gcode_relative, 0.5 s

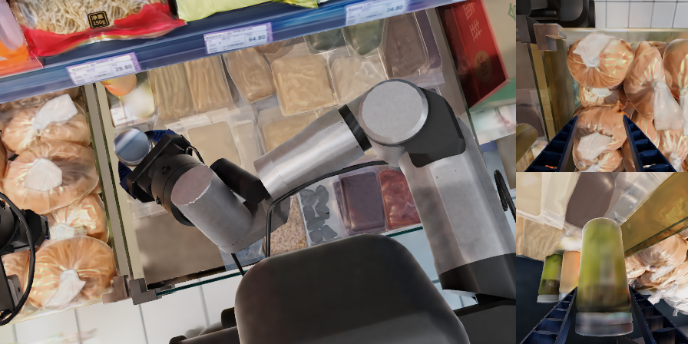R 389 175 167, 57 42 -70, -59 81 0, 61. L 279 374 185, -9 1 -100, -1 100 1, 57. Camera 142 19 1099, 17 -4 -98, -24 -97 0

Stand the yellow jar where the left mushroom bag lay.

T1 G91 G1 X-121.4 Y6.6 Z-13.3 A-0.2 B-0.2 C33.3 S28.1
T2 G91 G1 X0.0 Y0.0 Z0.0 A0.0 B0.0 C0.0 S57.7
